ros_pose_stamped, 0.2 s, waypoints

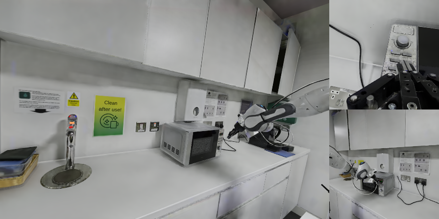R 604 -94 203, 59 -8 -80, -10 98 -17, 0. Camera -20 909 464, 85 -51 -9, -50 -86 11
pose: {position: {x: 0.6043, y: -0.0939, z: 0.2026}, orientation: {x: -0.074, y: 0.946, z: -0.066, w: 0.308}}
gripper: {position: 0.0000}

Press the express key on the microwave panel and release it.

pose: {position: {x: 0.6309, y: -0.1017, z: 0.1803}, orientation: {x: -0.076, y: 0.947, z: -0.068, w: 0.306}}
